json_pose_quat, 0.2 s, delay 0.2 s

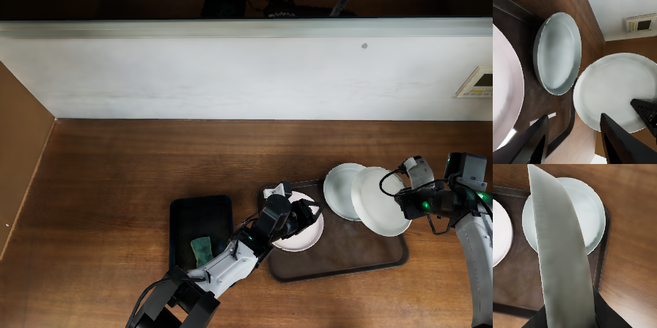R 389 -302 192, 45 14 -88, 31 -95 0, 16. L 371 -96 139, 47 -77 -43, 13 -43 90, 45. Camera 75 59 933, 48 3 -88, 2 -100 -2
{"right": {"position": [0.389, -0.302, 0.192], "rotation": [0.038, -0.958, -0.151, -0.239], "gripper": 0.016}, "left": {"position": [0.371, -0.096, 0.139], "rotation": [0.503, 0.826, 0.183, 0.176], "gripper": 0.045}}

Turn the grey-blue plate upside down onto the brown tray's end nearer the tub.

{"right": {"position": [0.381, -0.380, 0.200], "rotation": [-0.173, -0.933, -0.205, -0.241], "gripper": 0.000}, "left": {"position": [0.382, -0.110, 0.115], "rotation": [0.411, 0.874, 0.202, 0.164]}}
